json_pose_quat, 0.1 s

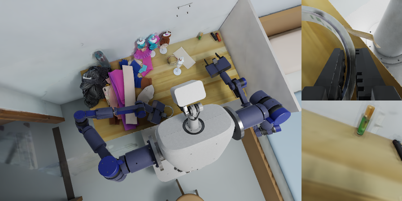R 452 -430 121, 93 0 -36, 10 -95 29, 82. L 163 43 66, -42 -52 -74, -78 63 0, 7. Camera 96 179 1359, 16 -6 -98, -35 -94 0
{"right": {"position": [0.452, -0.430, 0.121], "rotation": [0.089, 0.814, 0.125, 0.560], "gripper": 0.082}, "left": {"position": [0.163, 0.043, 0.066], "rotation": [0.324, 0.401, -0.843, 0.154], "gripper": 0.007}}

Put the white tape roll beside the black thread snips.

{"right": {"rotation": [0.089, 0.813, 0.125, 0.561]}, "left": {"position": [0.169, 0.033, 0.065], "rotation": [0.321, 0.416, -0.836, 0.159], "gripper": 0.000}}
